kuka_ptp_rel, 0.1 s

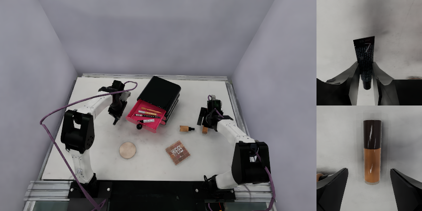R joints 3 89 52 -21 11 15, 351 -308 69, 55 -15 -82, -26 -97 0, 66. L joints -15 116 90 -52 -1 5, 388 218 68, 21 -2 -98, -31 -95 -5, 21. Camera -99 0 938, 55 -2 -84, 0 -100 3

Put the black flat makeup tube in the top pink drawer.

R: GRIP(66.0)
L: PTP_REL {A1 0.22, A2 -0.59, A3 2.70, A4 -2.94, A5 0.27, A6 4.00}
L: GRIP(0.0)
